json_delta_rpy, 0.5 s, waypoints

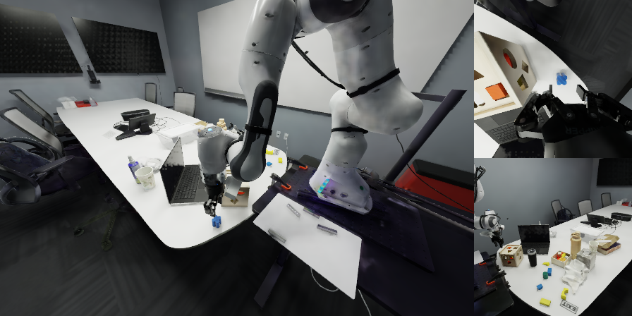R 311 370 111, 0 0 -100, -41 91 0, 64. Camera 1 611 610, 55 -64 -54, -75 -66 3

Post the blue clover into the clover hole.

{"arm": {"position": {"x": 1.6, "y": 3.9, "z": -73.4}, "rotation": {"roll": 0.0, "pitch": 0.0, "yaw": -0.2}}}
